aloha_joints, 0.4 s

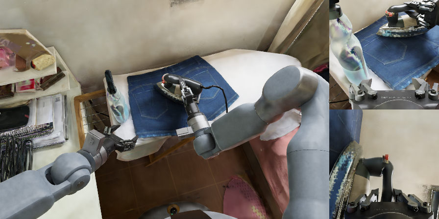R joints -149 -71 59 101 65 -37 85, 608 -106 111, 99 12 -5, 4 11 99, 28. L joints 137 16 -78 -130 -85 16 -18, 428 131 98, 56 -46 -69, -64 -77 0, 82. Camera 124 44 891, 42 -7 -90, -17 -99 0
[2.387, 0.274, -1.354, -2.261, -1.491, 0.282, -0.314, 0.79, -2.607, -1.236, 1.027, 1.759, 1.126, -0.640, 1.484, 0.27]

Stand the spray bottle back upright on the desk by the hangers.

[2.347, 0.196, -1.366, -2.293, -1.484, 0.309, -0.301, 0.79, -2.586, -1.192, 1.007, 1.762, 1.105, -0.619, 1.504, 0.00]
